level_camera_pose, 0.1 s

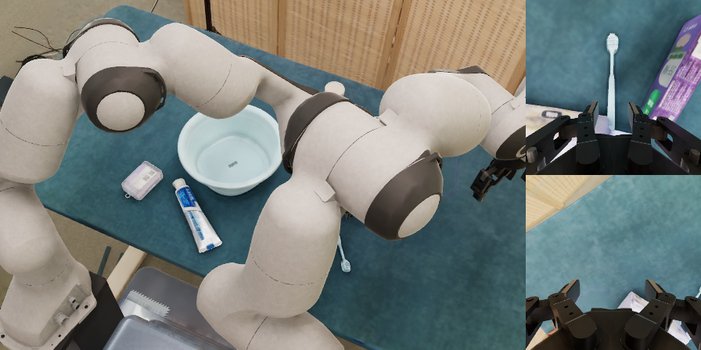R 480 1054 699, 0 100 0, -81 0 -58, 85. L 171 1178 705, 0 100 -2, -98 -1 -19, 40. Camera 1256, 0 82 57, 100 0 0
R620764425500600500419500442085 L543795426500600498402499481040

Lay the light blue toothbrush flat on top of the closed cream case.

R619763425500600500419500442085 L543796427499600500402499481040
